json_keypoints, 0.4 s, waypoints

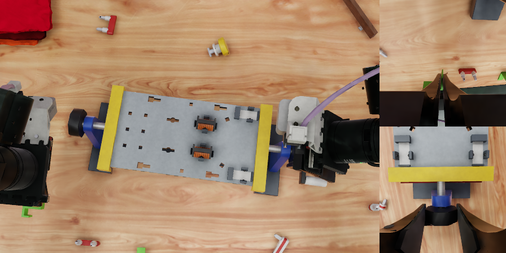R 269 -161 116, 10 70 -71, 99 -13 1, 44. L 205 239 91, 12 -6 -99, -9 -100 4, 2. Camera 148 -1 755, 24 0 -97, 0 -100 0
{"right": {"points": [256.8, -245.0, 200.4, 237.1, -156.6, 115.4, 300.7, -165.0, 116.1]}, "left": {"points": [190.0, 245.8, 210.1, 203.7, 228.0, 91.7, 205.7, 250.3, 90.7]}}

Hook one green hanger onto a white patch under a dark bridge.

{"right": {"points": [252.9, -267.1, 226.1, 223.2, -177.4, 141.0, 306.7, -188.6, 141.8]}, "left": {"points": [169.0, 229.9, 229.3, 193.5, 199.6, 115.4, 201.3, 218.0, 113.9]}}
